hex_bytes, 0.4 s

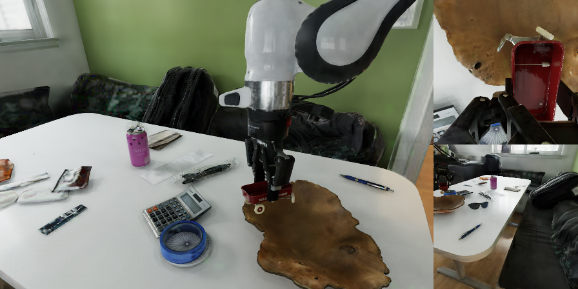R 92 310 433, 0 99 -14, 35 -13 -93, 50. Camera 433, -1 43 90, 100 2 0

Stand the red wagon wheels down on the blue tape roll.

2F56D888C92983C6D9E35
